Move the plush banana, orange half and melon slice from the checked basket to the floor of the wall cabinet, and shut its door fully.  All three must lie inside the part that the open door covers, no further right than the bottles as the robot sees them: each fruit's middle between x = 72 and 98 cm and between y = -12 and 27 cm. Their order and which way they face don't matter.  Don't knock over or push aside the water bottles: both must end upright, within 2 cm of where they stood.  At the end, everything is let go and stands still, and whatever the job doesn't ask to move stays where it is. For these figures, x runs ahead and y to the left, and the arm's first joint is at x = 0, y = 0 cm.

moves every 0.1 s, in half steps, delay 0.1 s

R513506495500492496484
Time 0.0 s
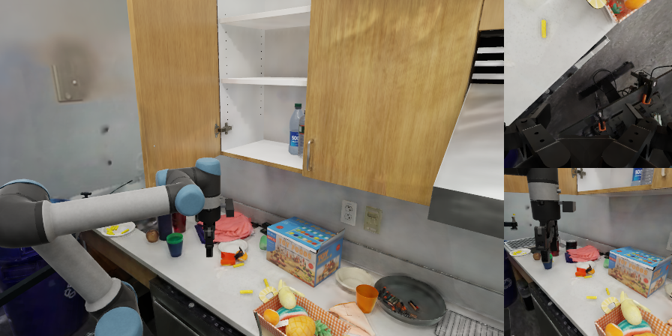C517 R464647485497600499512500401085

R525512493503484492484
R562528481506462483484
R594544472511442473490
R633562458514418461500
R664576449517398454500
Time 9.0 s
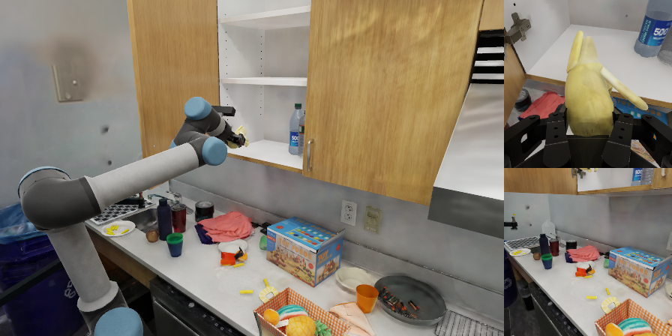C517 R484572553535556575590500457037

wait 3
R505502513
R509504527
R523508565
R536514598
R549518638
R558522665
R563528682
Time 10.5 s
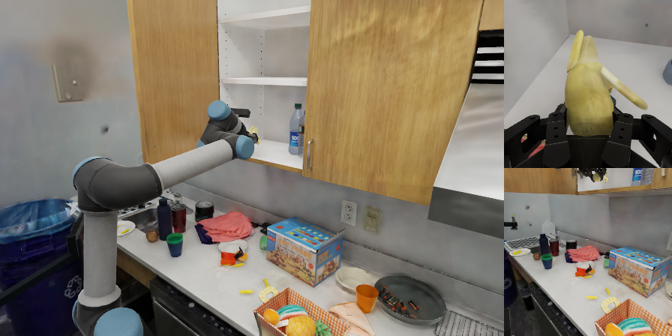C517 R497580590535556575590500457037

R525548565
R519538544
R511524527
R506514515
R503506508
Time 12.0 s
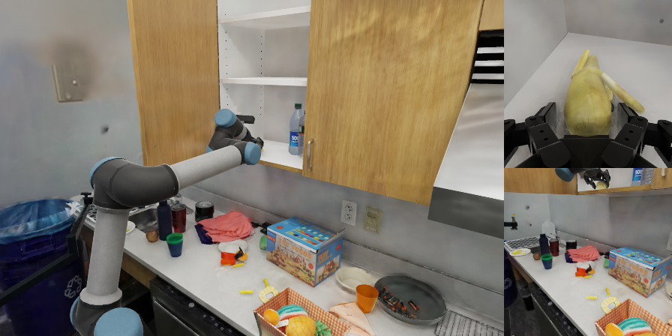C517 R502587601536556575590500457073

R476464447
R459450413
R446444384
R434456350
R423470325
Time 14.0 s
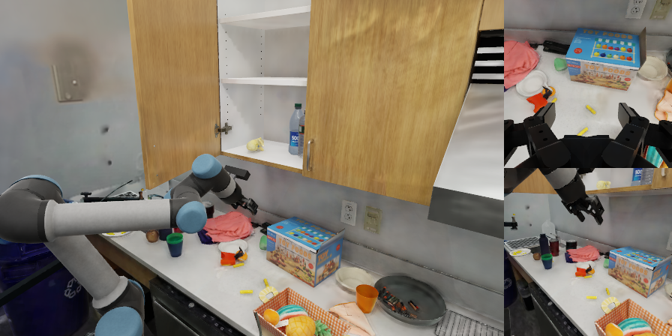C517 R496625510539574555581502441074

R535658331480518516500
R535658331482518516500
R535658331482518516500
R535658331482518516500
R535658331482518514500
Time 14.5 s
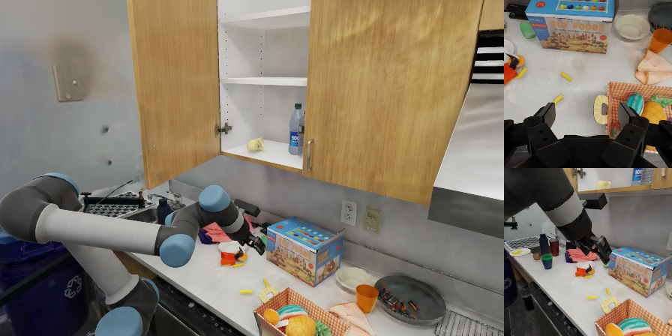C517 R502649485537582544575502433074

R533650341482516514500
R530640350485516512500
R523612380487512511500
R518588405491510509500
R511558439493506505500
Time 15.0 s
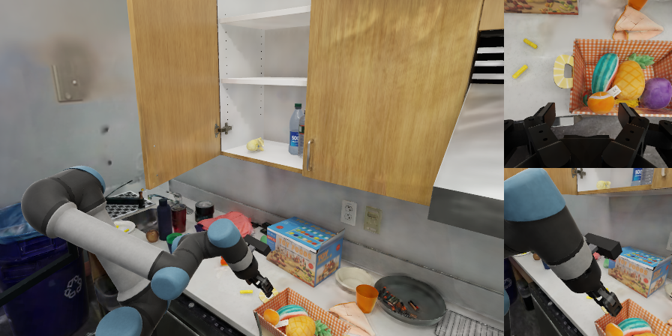C517 R507670462535588533569500427074

R506536462498504504500
R502520480
R501510490
R499506494
R498504496
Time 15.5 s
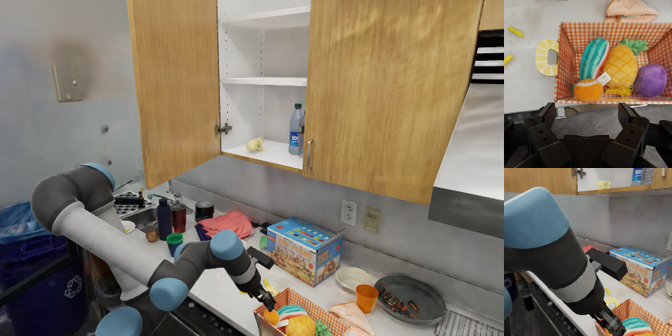C517 R508675456534589531567500426074

R498502498
hold
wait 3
R504510504
R509520509
R520550518
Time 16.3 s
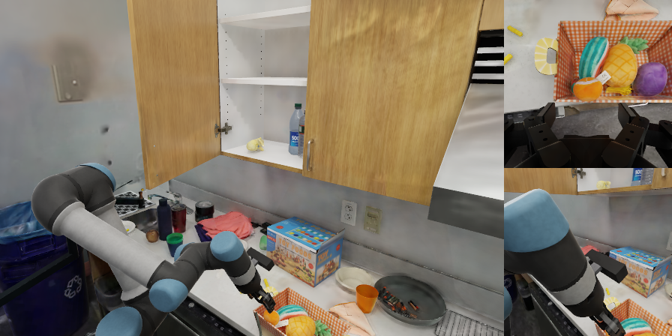C517 R508676456534589531567501426074

R529576527
R537594532498498500500
R539602534
R537596534
R533588532
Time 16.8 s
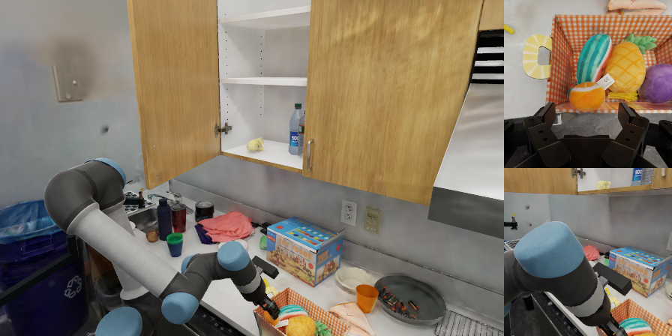C517 R512687460534589531567500426074

R525570525
R518554520
R513536513
R507522509
R503512506
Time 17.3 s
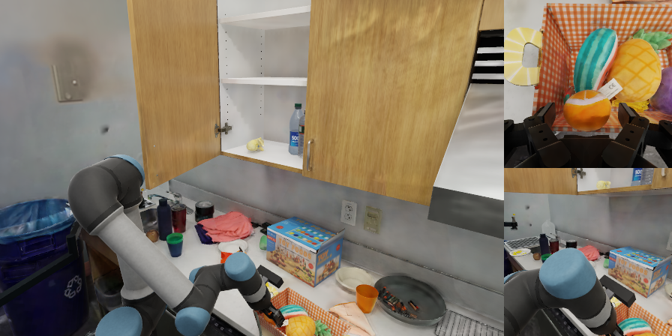C517 R516696463534589531568500426074

R502506504
R502504502
hold
hold
hold
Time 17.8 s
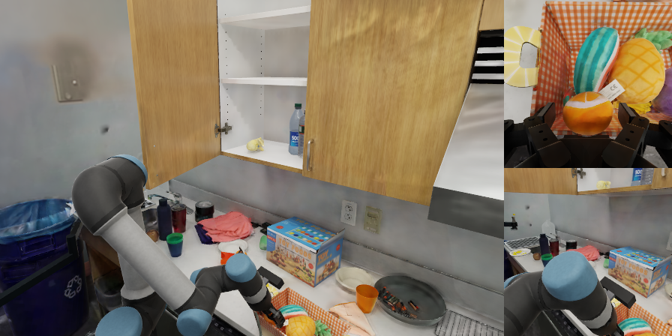C517 R516698464534589531568500426074

hold
hold
R500498500500500500460
R498496500500500500460
R498496500500500500460
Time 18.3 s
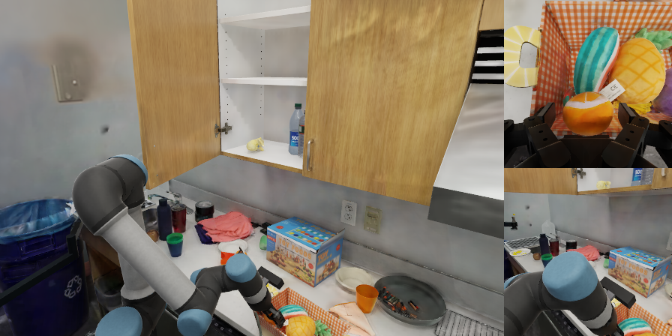C517 R516698464534589531568500426074

R498496498
R500496498500500500460
R500496498500500500460
R498490498500500500460
R498482496500500500460
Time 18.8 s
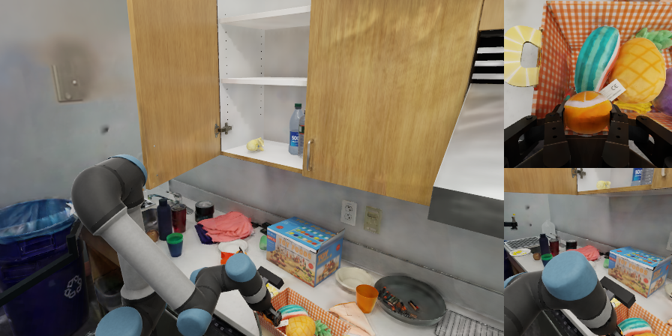C517 R516698464533589531568500427042

R495458493500500500460
R491434489
R489398495
R484370500502500496490
R487346529507498495490
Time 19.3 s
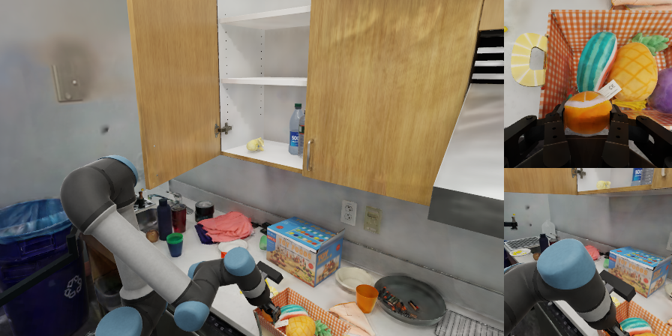C517 R515691463533589531568500427042

R488330555509496491490
R491322582511494489490
R493316600513494487490
R496314612516494486490
R495314620516494486490
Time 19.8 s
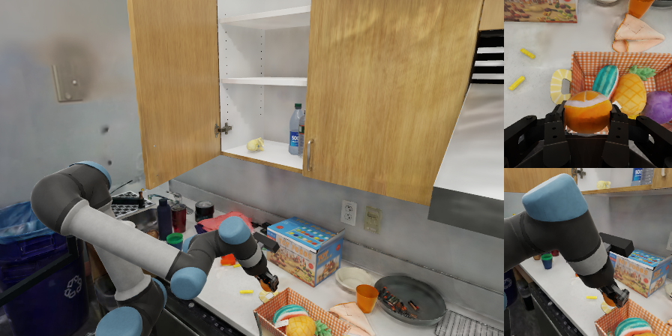C517 R513666471536586535569501428042

R497314622516492486490
R497314624516492486490
R497314624516492484490
R496314626516492484490
R496314626518492484490
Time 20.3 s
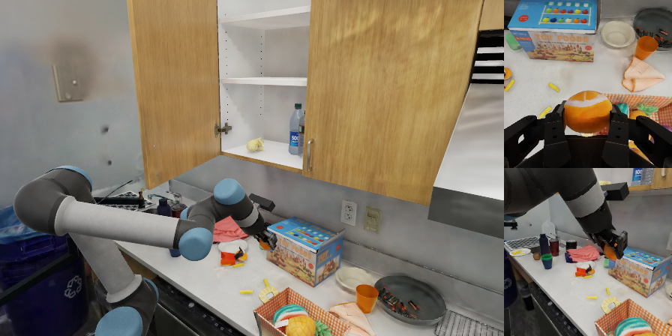C517 R513639489541580543572501430042

R496316626518492486490
R496316626518492486490
R497316624516494486490
R497316624516494486490
R497316624516494486490
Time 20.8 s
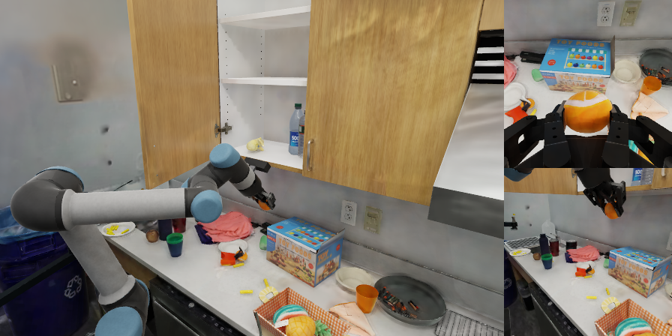C517 R513612508545573552575501433042

R497318624516492486490
R497318624516492486490
R497332616515492488490
R496344606513494489490
R497378584511496491490
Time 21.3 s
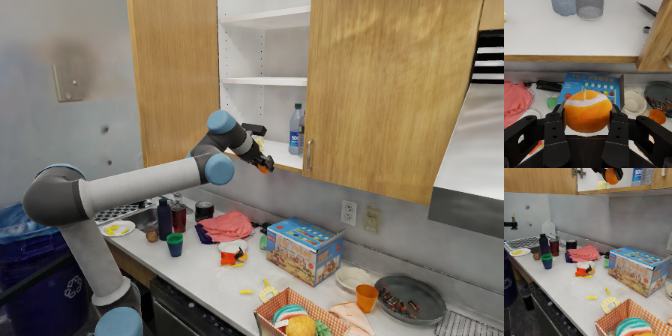C517 R513585526549565559577500436042

R497406566509496493490
R499440542507498495490
R499464526
R500482514
R501490508
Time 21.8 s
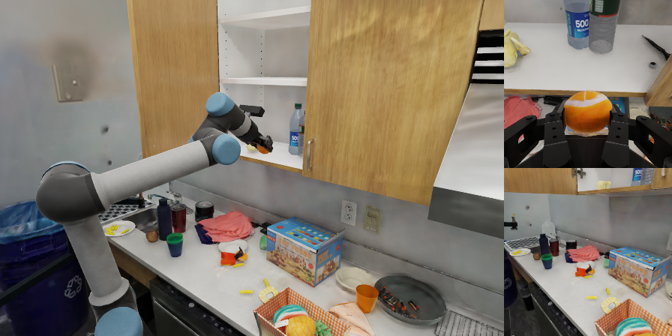C517 R512572535550561562578500437042

R502496504
R502496504
hold
hold
hold
hold
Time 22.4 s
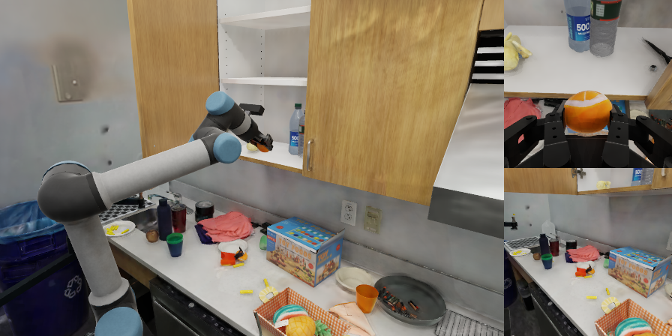C517 R512570536550560563578500438042

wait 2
R509504511
R520506522
R548514558
R573520590
R599528621
R617536646
R615548643
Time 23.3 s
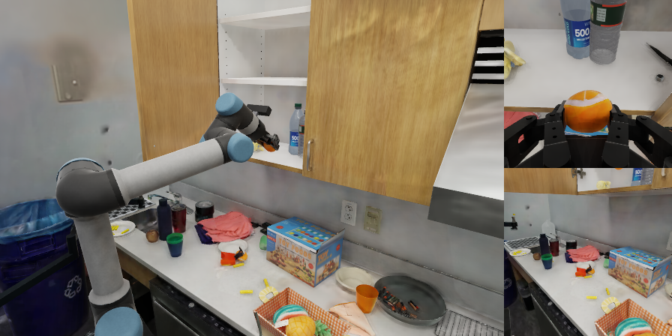C517 R520572545550560563578500438042

R608560636
R586564612
R569566590
R547556564
R534544542
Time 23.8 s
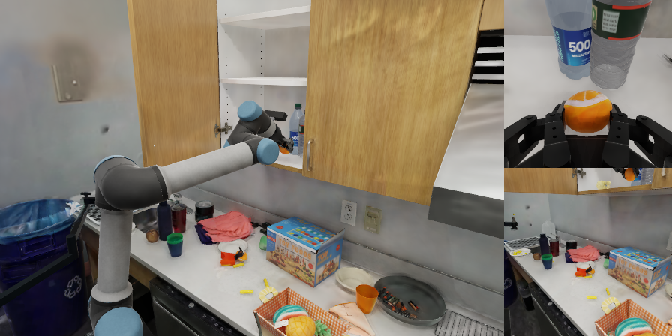C517 R535580564550560563578500438042

R519530526
R511518513
R505510507
R504504504
R502502502
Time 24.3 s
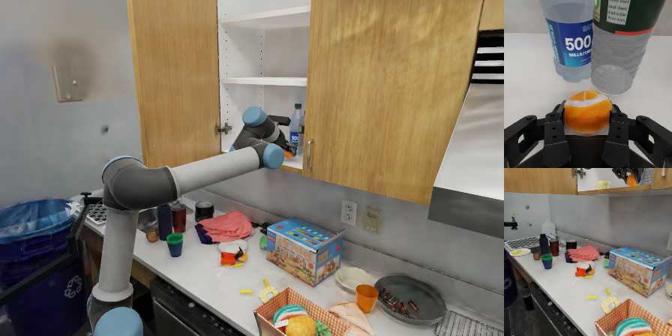C517 R538585568550560563578500438042

hold
R500502500498500502528
R500500498498500502528
R498500498498500502528
R498500498498500500528
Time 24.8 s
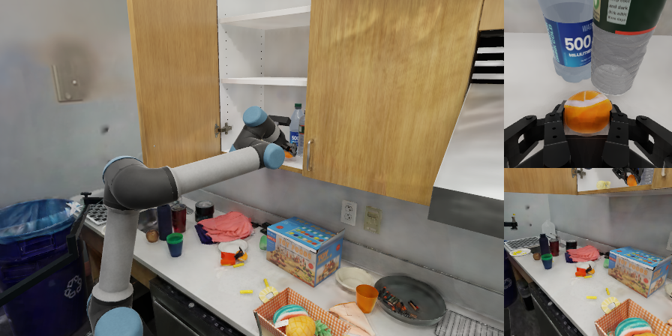C517 R539585568550560562578500437045

R495496493500500500522
R493492491500500500508
R479476476
R468462460
R447448432
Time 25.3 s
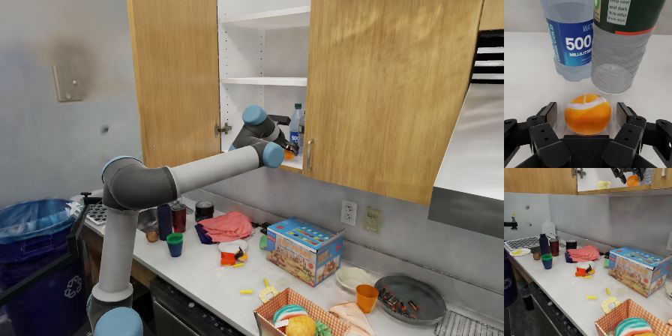C517 R538584567550561562578500437070

R430440408
R409450379
R391464357
R389500339498502504500
R390532327497506508500
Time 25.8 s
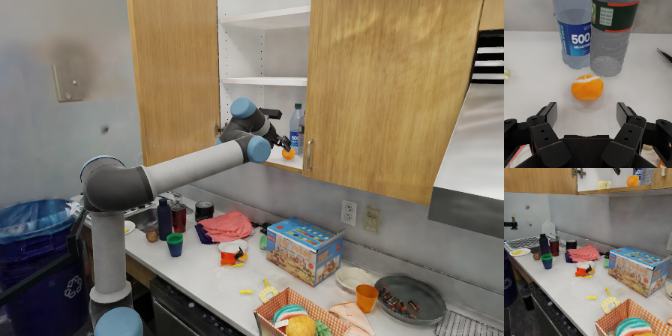C517 R527577553549561562578500438070

R412576329495512513500
R432612334492516517500
R457644344489520523500
R478664355487522525500
R491676362487524529500
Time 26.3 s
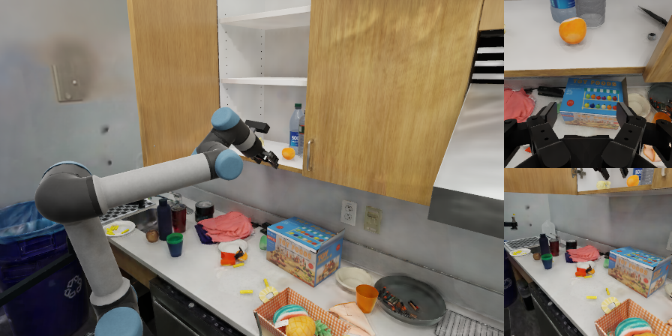C517 R515588529549566557574503433070

R498684367485526529500
R500686369485526531500
R502688371485528531500
R502690371485528531500
R504690372485528531500
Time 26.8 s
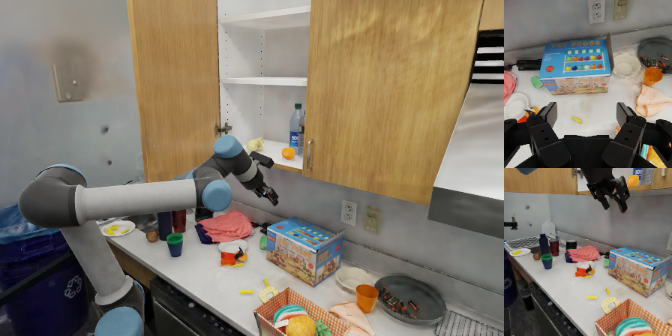C517 R515615509544578545564508423070

R504690372485528529500
R504690372485526529500
R502688371487526529500
R502688371487526529500
R504688372487526531500
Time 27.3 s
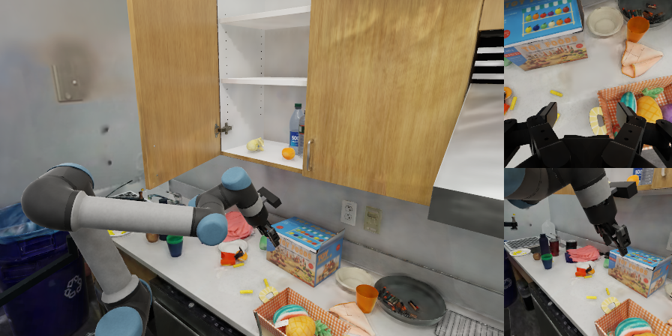C517 R516641492538586534552510415070

R504690372485528531500
R503678380487526529500
R502664390487524527500
R502632412490518521500
R499602432492514515500
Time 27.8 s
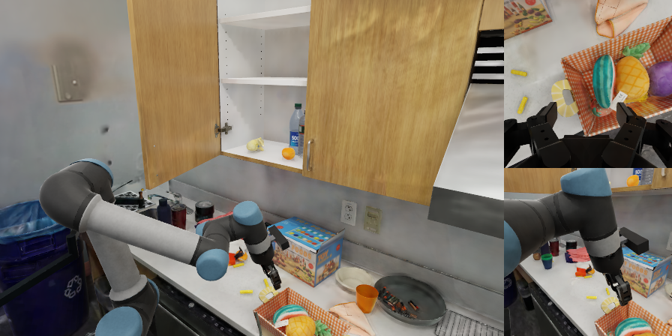C517 R517670472527594522537511408070

R499566456495510510500
R499540472497506506500
R498522484
R499512492
R499508494
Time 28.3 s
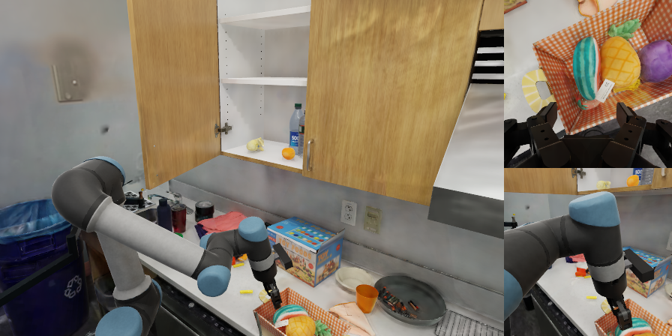C517 R517680466523596518532510406070

R498506496
R498504498
hold
hold
hold
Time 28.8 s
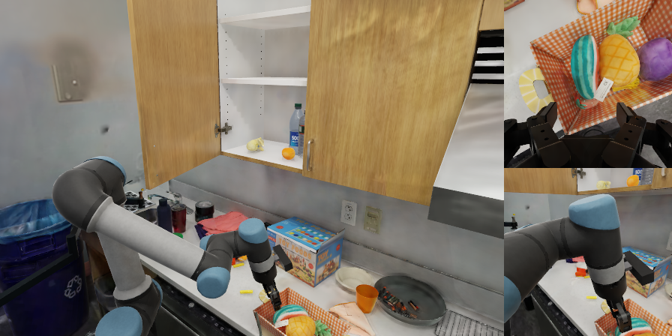C517 R517681465522596518532510406070

hold
hold
R504510502500500500481
R508522505500500500481
R515554514500500500481
R522584520
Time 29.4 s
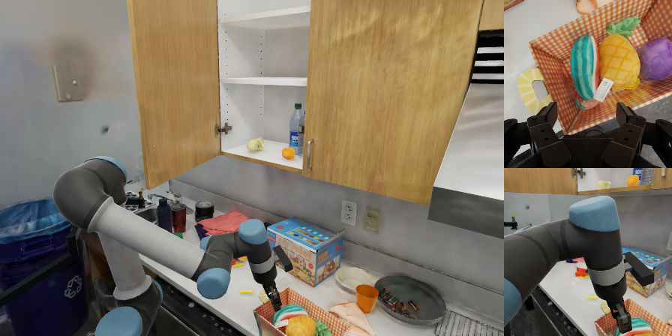C517 R517682465522596518532510406063

R525602525500500500495
R527612525
R524606523
R522598520
R516578518
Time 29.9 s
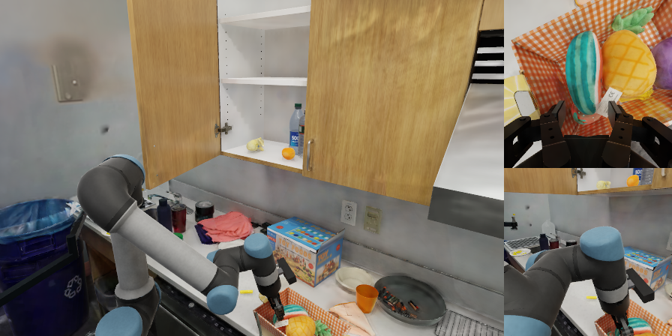C517 R521696468523596518532510406051

R511560513
R507540511
R503524506
R502514504
R500508504
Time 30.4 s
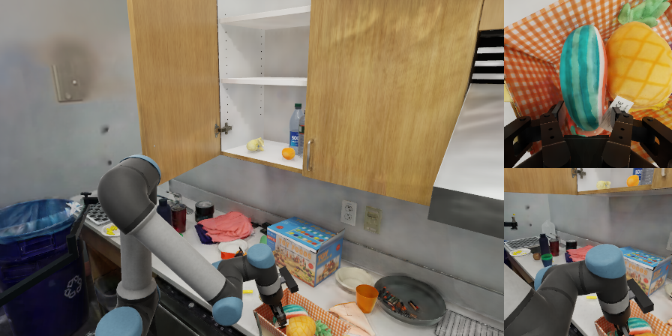C517 R523704470523596518532510406051

R500504502
hold
hold
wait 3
R500498500500500500460
R500498500500500500460
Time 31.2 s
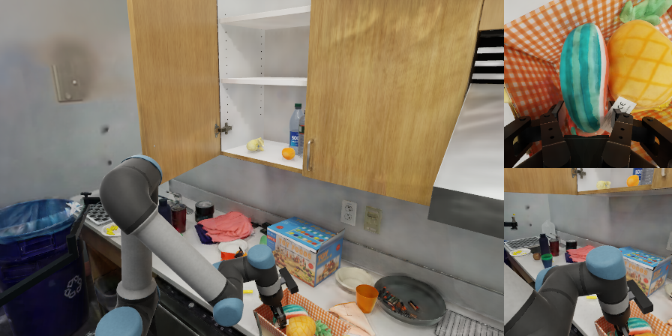C517 R523705470522596518532510406051

R500498500500500500460
hold
R500496500500500500463
R500496500500500500471
R500488500500500498475
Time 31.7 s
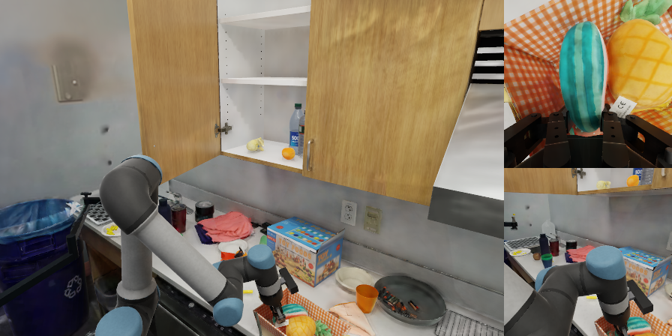C517 R522705470522596518532510406026

R500480498500500498475
R496452496500500498475
R493428493
R489394491
R485368490
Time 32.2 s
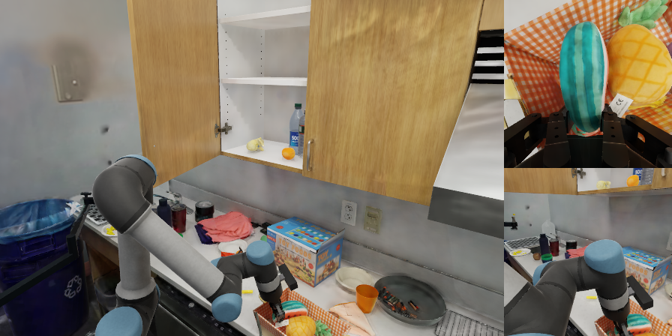C517 R522700470523596518532510406026

R479344506502496496490
R474328521503492494490
R466318551505484489490
R459312578508478485490
R455310598510474481490
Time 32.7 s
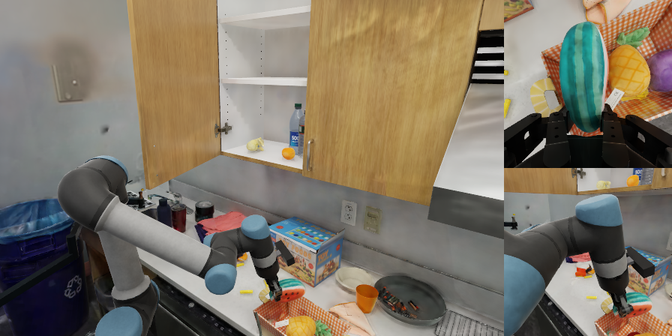C517 R519677472524595520535510407026

R452308611510472479490
R449308617511470477490
R449308621511470477490
R448308623511470477490
R448308623511470477490
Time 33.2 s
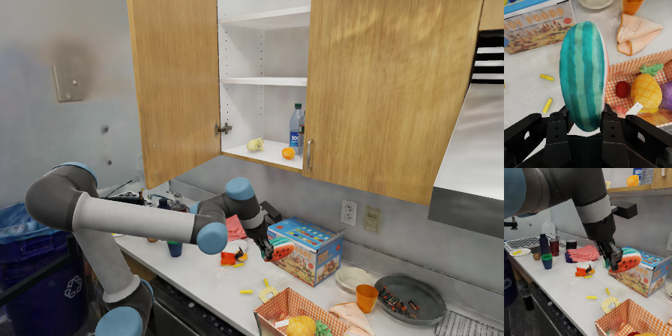C517 R512649488531591528549510413025

R448308623513470477490
R448308623513470477490
R448308623513470477490
R448308623513470477490
R446308625511468477490
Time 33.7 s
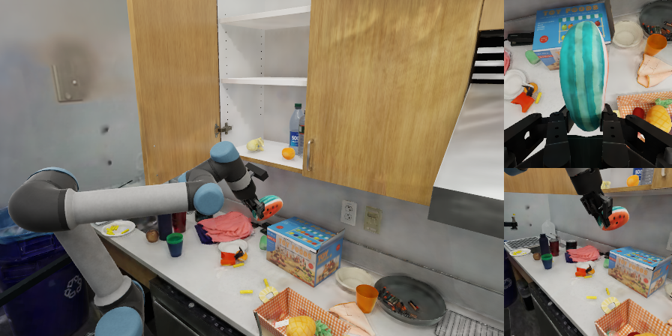C517 R505620506536585539563509423025

R448308625511468477490
R448310625511468477490
R448310625511470477490
R453322616510472479490
R456336608510474481490
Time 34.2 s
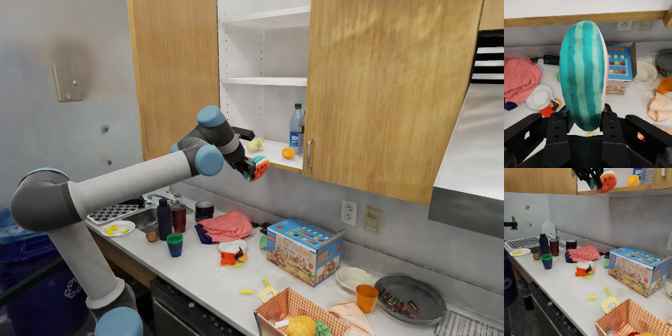C517 R497591525539578549575504434025

R464370587508478485490
R473400567507484489490
R483436544505490492490
R491464527503494494490
R496482516
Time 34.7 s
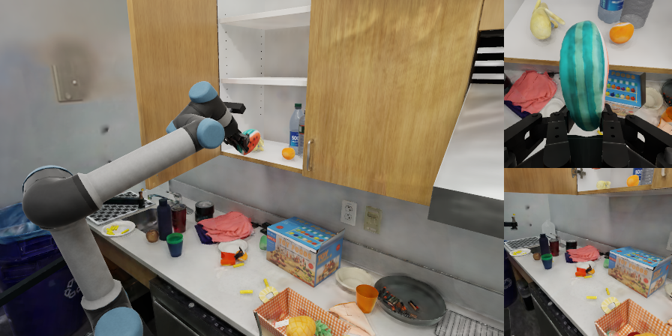C517 R492572537539573557582501442025

R501494508
R503498506
R504500504
R504500502
hold
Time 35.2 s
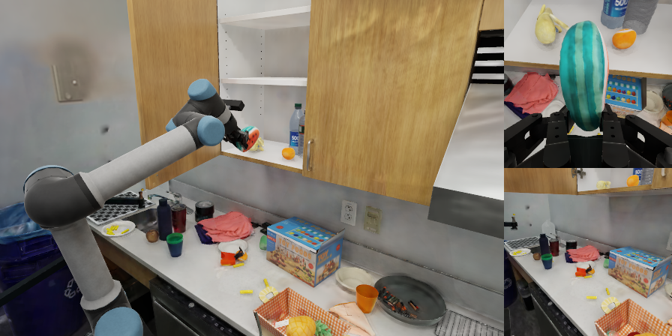C517 R491571538539572557582500443025

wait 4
R507502511
R516504522
R537510552
R555514582
R578520615
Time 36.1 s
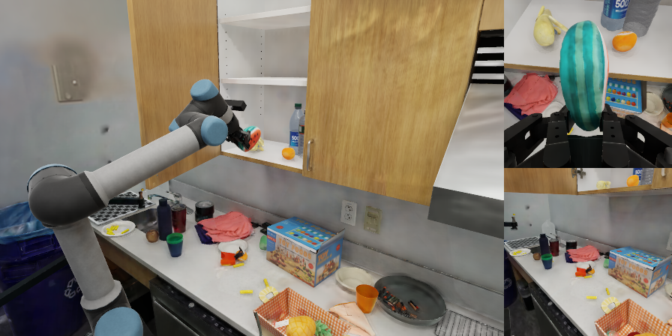C517 R493571541540572557582500443025

R596526639
R604532652
R607538659
R595548643
R585558628
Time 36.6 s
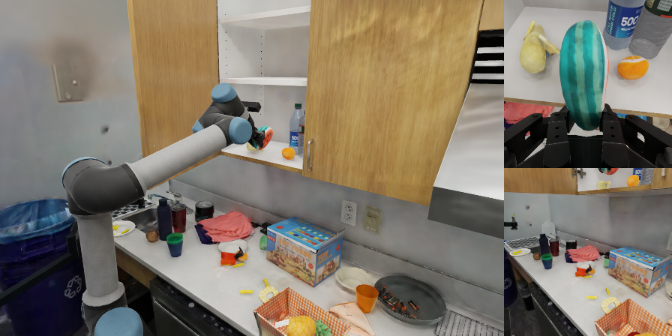C517 R506574559540572557582500443025

R566560600
R550560578
R534548554
R522538539
R514524524
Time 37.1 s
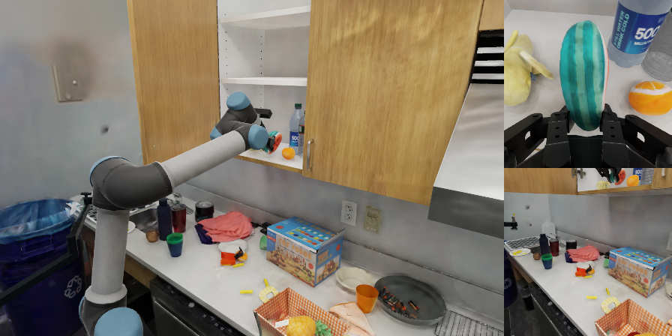C517 R517583575540572557582500443025

R506514515
R503508508
R502504504
hold
hold
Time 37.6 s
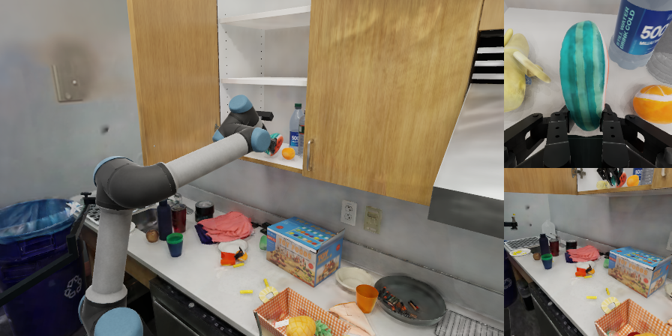C517 R519585578540572557582500443025

R498500500500500502540
R498500500500500502540
R498498500500500502540
R498500498500500502540
R497494494500500500531
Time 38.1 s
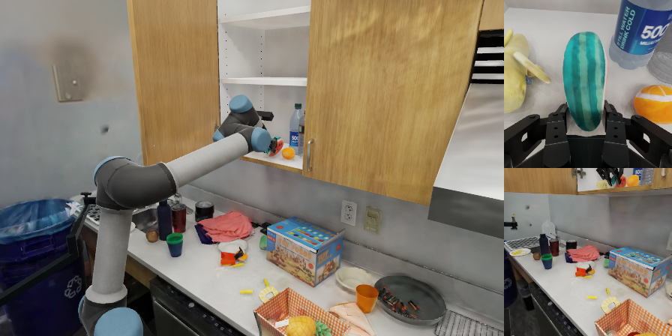C517 R519585578539572557582500443041

R493490491500500500517
R484472476
R474454461
R457436433502500498500
R439422409507500495500
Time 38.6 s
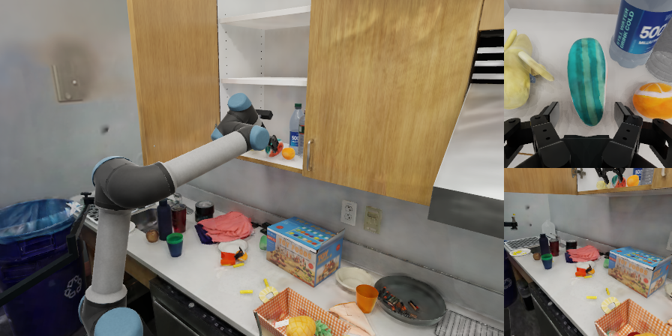C517 R517583576539572557582501443065

R419430378513500491500
R401442356520500486500
R396458350522500484500
R396472350524500482500
R413482376522500484500
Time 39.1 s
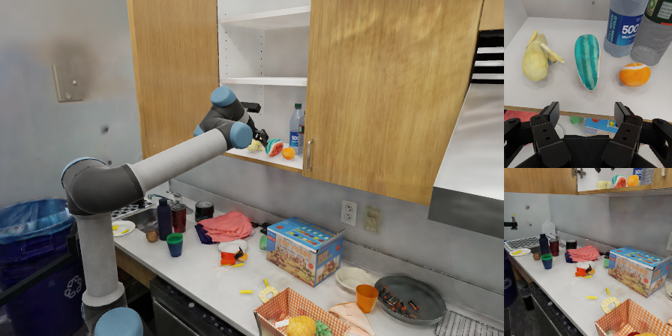C517 R505573559542566562582501443065

R432490402518500486500
R455494435511500491500
R474498461507500493500
R486500478
R493500487
